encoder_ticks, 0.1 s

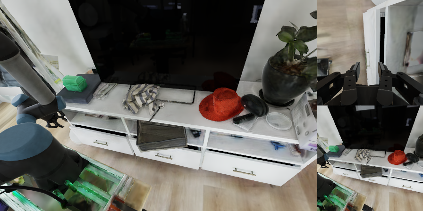R joints -125 -34 116 -175 -107 -42, 248 467 -55, 28 -12 -95, 96 12 26, 36. Camera -35 -472 692, 61 37 -70, 43 -90 -10
628,1658,3365,54,828,1575,36

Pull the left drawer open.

570,1827,3265,-30,827,1482,36
